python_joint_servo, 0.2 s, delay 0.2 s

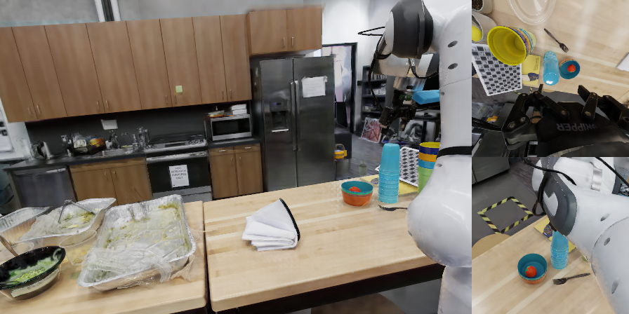R joints -5 12 -37 -100 21 118 -55, 539 -376 290, 24 4 -97, -10 99 2, 88. Camera -206 426 506, 94 -23 -26, -26 -96 -10
arm.servo_j([-0.084, 0.216, -0.642, -1.747, 0.375, 2.056, -0.968])
arm.gripper.move(0.088)

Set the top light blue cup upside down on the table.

arm.servo_j([-0.099, 0.258, -0.641, -1.702, 0.406, 2.057, -1.001])
